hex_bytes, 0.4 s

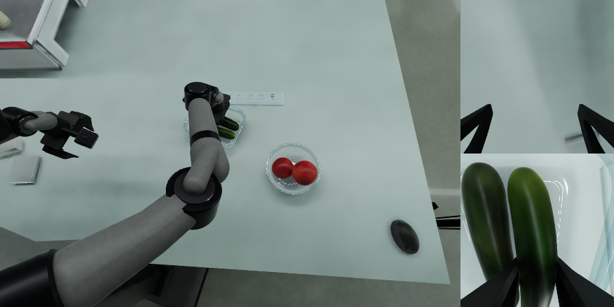R -85 717 379, 0 100 -1, 38 1 93, 34. L -491 618 261, 0 100 -1, -34 -1 -94, 89. Base. Camera 758, -6 94 33, 100 6 0

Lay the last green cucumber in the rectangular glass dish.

81082588F7F48007FF758800800800800800800036800800800
